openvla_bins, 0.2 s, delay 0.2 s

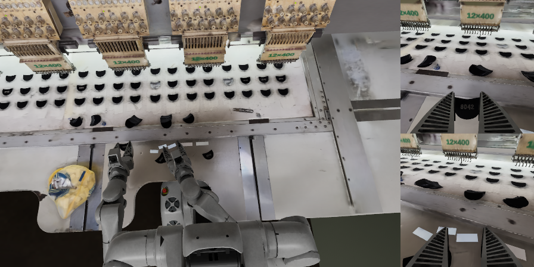R -141 63 1256, -34 -53 77, 92 -37 15, 62. L -359 53 1212, -14 -55 82, 98 -18 5, 46. Camera 1214, 0 -35 -94

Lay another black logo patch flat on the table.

128 128 128 128 128 128 133 126 136 134 128 128 128 95
